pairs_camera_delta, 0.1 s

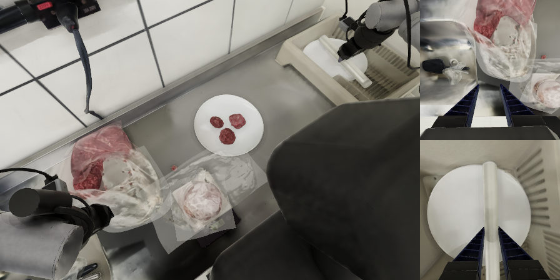R 536 -328 914, 3 3 100, 89 -45 -1, 31. L -280 206 562, -16 22 96, 83 -51 25, 51. Camera 750, 0 -42 -91

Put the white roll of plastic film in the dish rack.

R: position x=+0 y=+0 z=+1 rotation rx=+0.4 ry=-0.2 rz=+0.1 grip=+23 | L: position x=+0 y=+0 z=+0 rotation rx=+0.0 ry=+0.0 rz=+0.0 grip=+1
